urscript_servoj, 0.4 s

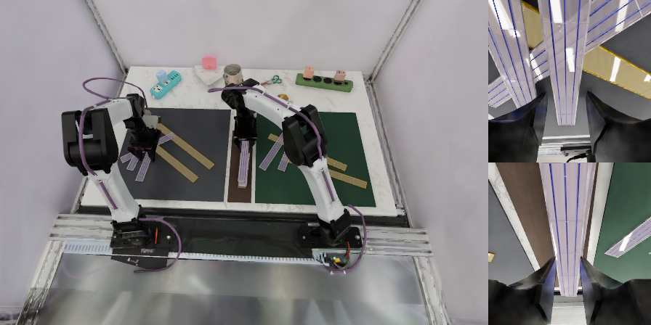R joints 37 133 116 -76 1 42, 316 -28 55, -2 -1 -100, -6 -100 1, 27. L joints 6 110 71 -52 0 15, 300 345 16, -2 0 -100, -15 -99 0, 44. Camera -199 -35 866, 49 1 -87, 1 -100 -1
servoj([0.6505, 2.3182, 2.0322, -1.3180, 0.0136, 0.7308]) # right
rq_move(174) # right
servoj([0.1037, 1.9155, 1.2471, -0.9111, -0.0071, 0.2555]) # left
rq_move(124) # left

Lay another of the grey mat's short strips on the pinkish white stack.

servoj([0.6497, 2.3099, 2.0350, -1.3232, 0.0178, 0.7385]) # right
rq_move(193) # right
rq_move(120) # left
